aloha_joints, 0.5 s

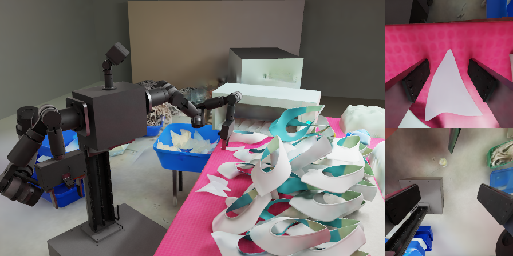R joints 165 -58 55 112 93 -136 -106, 371 -405 180, 3 3 -100, 0 -100 -3, 86. L joints -69 -38 47 -100 121 -117 -7, 254 659 16, -10 -6 -99, -39 92 -2, 55. Torso joints 494. Base. Head 46 46. Camera 1404 -866 827, -64 69 -34, 73 68 0
[-1.208, -0.655, 0.812, -1.746, 2.120, -2.039, -0.121, 0.64, 2.877, -1.015, 0.962, 1.949, 1.622, -2.370, -1.848, 1.00, 0.494, 0.000, 0.000, 0.000, 0.798, 0.797]

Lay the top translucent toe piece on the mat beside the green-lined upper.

[-1.286, -0.523, 0.725, -1.752, 1.999, -2.235, -0.185, 0.63, 2.877, -1.015, 0.962, 1.949, 1.622, -2.370, -1.848, 1.00, 0.494, 0.000, 0.000, 0.000, 0.796, 0.797]
